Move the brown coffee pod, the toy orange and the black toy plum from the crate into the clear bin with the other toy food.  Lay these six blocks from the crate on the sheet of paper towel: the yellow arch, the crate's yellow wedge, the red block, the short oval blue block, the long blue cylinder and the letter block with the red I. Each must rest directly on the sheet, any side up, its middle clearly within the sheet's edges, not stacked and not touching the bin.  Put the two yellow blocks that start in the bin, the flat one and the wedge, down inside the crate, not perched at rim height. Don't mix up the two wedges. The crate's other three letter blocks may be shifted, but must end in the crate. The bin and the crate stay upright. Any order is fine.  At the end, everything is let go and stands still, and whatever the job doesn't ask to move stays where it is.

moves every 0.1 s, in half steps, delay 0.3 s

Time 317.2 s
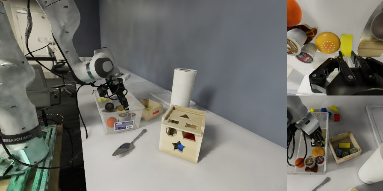C519 R480589432536593506461509592029e395451376

hold
hold
hold
hold
hold
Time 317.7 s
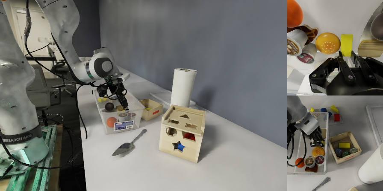C519 R479589431536593506461509592029e394451376

hold
R494484500
R486468498
R480434496
R474404492
R472372492498502500490
R472352494
R480342496500502500490
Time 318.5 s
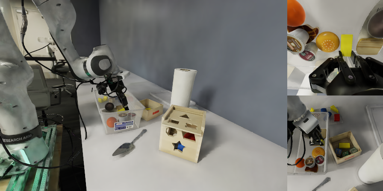C519 R478585431535593507462508592029e389451373

R492336500
R522344506500502502490
R548354515
R576404523498504504490
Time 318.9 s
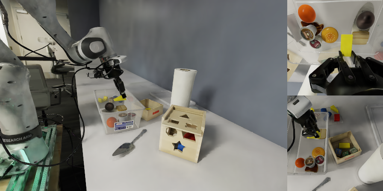C519 R475565431535594506462508592029e373451361

R596452531498504504490
R606492535496504506490
R610532535494504508490
R610554535494504506490
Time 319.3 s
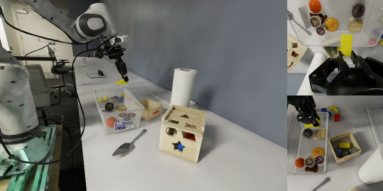C519 R479543433535593507463507593029e368453356

R612566535496504504490
R592552529
R588558525
R586564523498504500490
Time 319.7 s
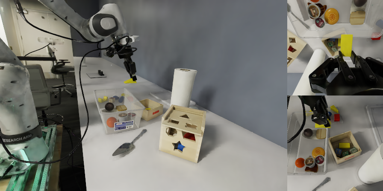C519 R490545436532594506464507593029e378451363

R590572523
R590584523
R588594523
R574582519
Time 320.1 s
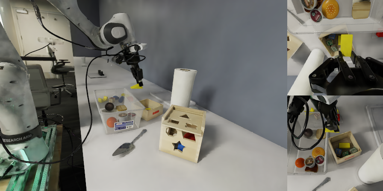C519 R498553439531595505465506593029e389450370

R566582517498502498490
R560578515
R552558511
R546558509
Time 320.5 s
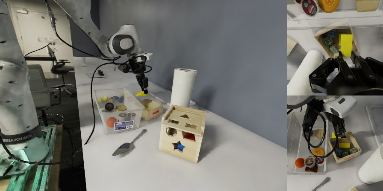C519 R505565441529595505465506594029e399452377

R542554506500504494490
R538548506500504494490
R534546506500504494490
R530544506500504496490
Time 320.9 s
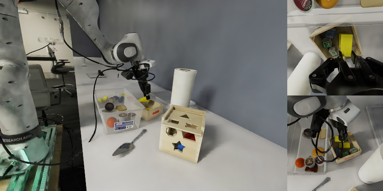C519 R508573442528596505465506593029e406454382

R528540504500504496490
R528534504500506496490
R526532502500506494490
R526532502500506494490
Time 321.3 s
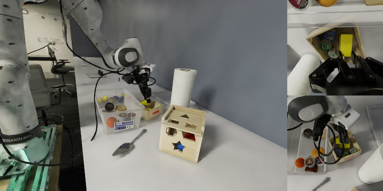C519 R509578443529596504464506593029e409455384

R522532502502504494490
R520532502502504496490
R518528502502504496490
R518522502502504496490
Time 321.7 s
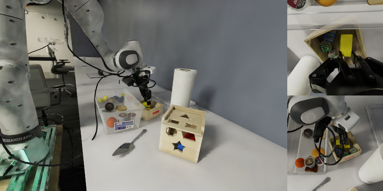C519 R509581442529596504465507593029e411456385

R518518502502504496490
R518516502502504496490
R518516500500504496490
R518516500500504496490
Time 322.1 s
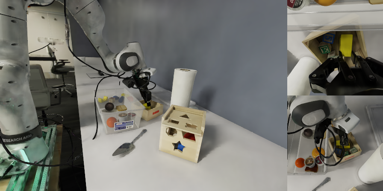C519 R510583443529596504465507593029e412457385

R516514502
R512510504
R510504506
R506500506
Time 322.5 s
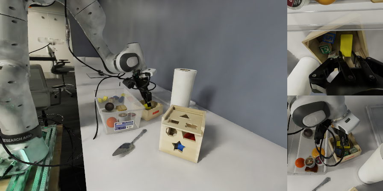C519 R510584442530595504466507594029e412457386

R502496504
R500496502
hold
hold
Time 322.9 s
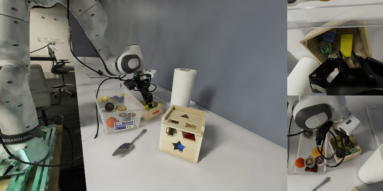C519 R512585443531595504467507594029e414458386

R496500498
R496500498
R496500498
R496500496
R496500496
R496500496
R496500496
R496500496
R496500496
R496500496
R496500498
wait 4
R500498500502500500514
R500498500502500500509
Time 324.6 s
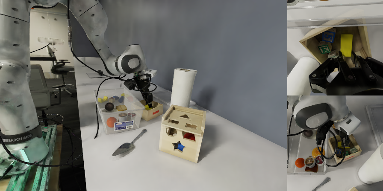C519 R512585443531595504466507594029e414458387

R500498500502500500509
R498496500
R496470498
R494446498
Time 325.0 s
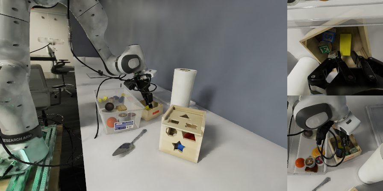C519 R512585443531595504466507594037e414458386

R480408490500500508540
R464380484498498518540
R438372473496498526540
R418376465498496530536
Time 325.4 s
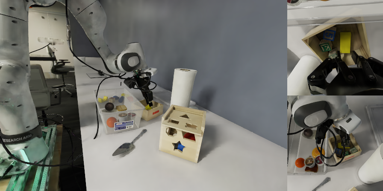C519 R512582442531595504467507594039e411457385

R398392457498496534527
R387408451498494536517
R394428457500494530508
R408442463502496522500
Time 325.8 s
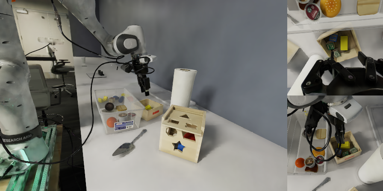C519 R503564438519598501468505595074e400452378

R422456467502496518500
R438470475502496514500
R430462471504496508500
R418452465504496506500
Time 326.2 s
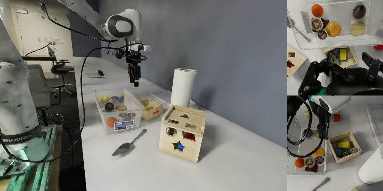C519 R487552430504600498467503594087e388450370

R434460475506496502500
R456470488506496500500
R478486500506496500500
R490498506504496502500
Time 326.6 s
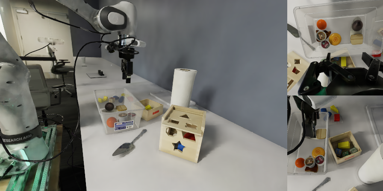C519 R477546425500600497467503594087e380450365

R498504510504496504500
R502504512504496504500
R504502510
R506502508
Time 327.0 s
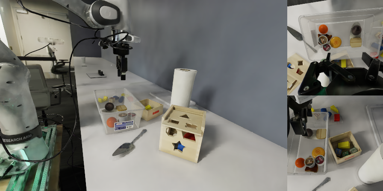C519 R473543423501600498467502594087e374451361

R506500506
R508500506
R508498504
R508496504
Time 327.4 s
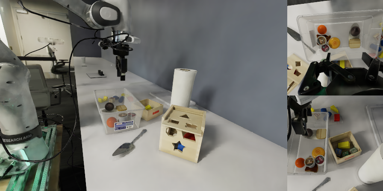C519 R472544423499600499465500594087e374451361

R506498502
hold
hold
hold
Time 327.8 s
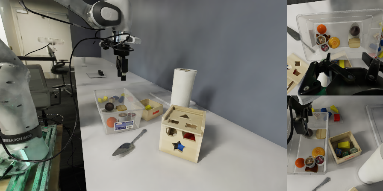C519 R473544424499600500465500594087e375451362

hold
hold
hold
hold
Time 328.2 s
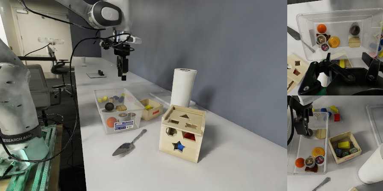C519 R473543424499600500465500594087e375451362

hold
hold
hold
hold
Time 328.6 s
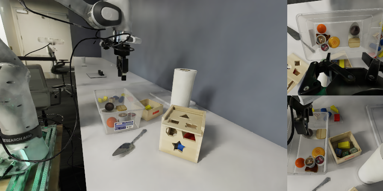C519 R473543424499600500465500594087e375451362

hold
hold
hold
hold
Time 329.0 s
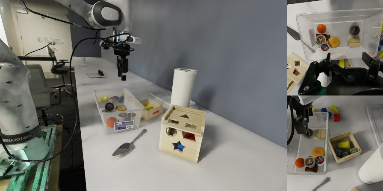C519 R473543424499600500465500594087e375451362

done
